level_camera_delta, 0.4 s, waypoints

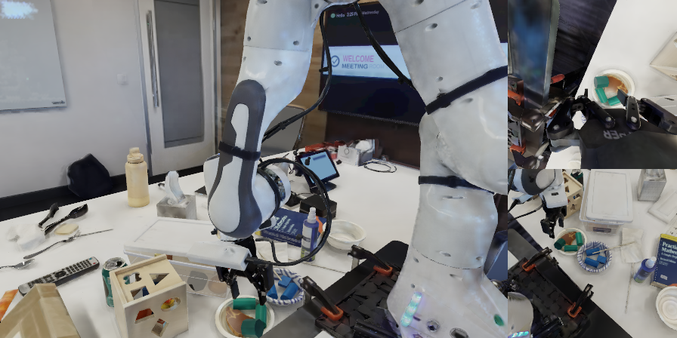R 5 517 574, 20 98 -9, -85 22 48, 70. Camera 632, 1 33 94, 100 -3 0

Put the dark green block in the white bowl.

R500514506500500503501
